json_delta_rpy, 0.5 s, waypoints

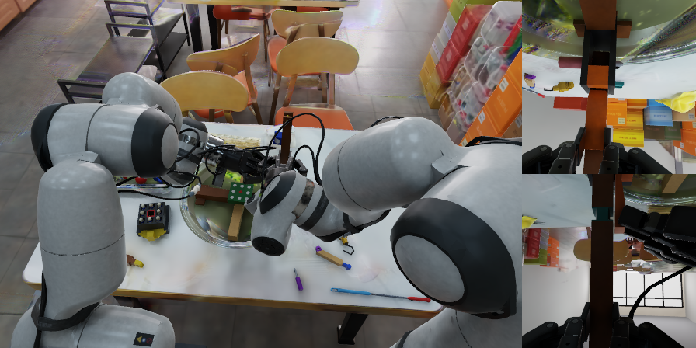R 541 -18 230, 96 -8 -26, 8 100 0, 25. L 551 13 126, -8 -92 -37, 100 -9 0, 24. Camera -120 -2 952, 63 5 -78, 8 -100 0

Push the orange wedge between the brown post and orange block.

{"right": {"position": {"x": -0.2, "y": -0.1, "z": -0.1}, "grip": 0.00}, "left": {"position": {"x": 0.5, "y": -0.9, "z": -8.2}, "rotation": {"roll": 0.0, "pitch": 0.1, "yaw": -0.1}, "grip": 0.00}}
